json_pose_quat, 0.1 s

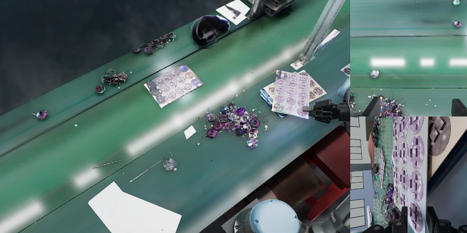R 222 -798 42, 72 58 -38, -29 -24 -93, 27. L 380 376 443, 50 0 -87, -2 -100 -1, 88. Camera 35 -21 1023, 41 -29 -86, -57 -82 0
{"right": {"position": [0.222, -0.798, 0.042], "rotation": [0.504, -0.749, 0.356, -0.242], "gripper": 0.027}, "left": {"position": [0.380, 0.376, 0.443], "rotation": [0.000, -0.966, 0.009, -0.258], "gripper": 0.088}}

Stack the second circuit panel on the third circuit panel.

{"right": {"position": [0.221, -0.799, 0.048], "rotation": [0.508, -0.746, 0.357, -0.242], "gripper": 0.016}}
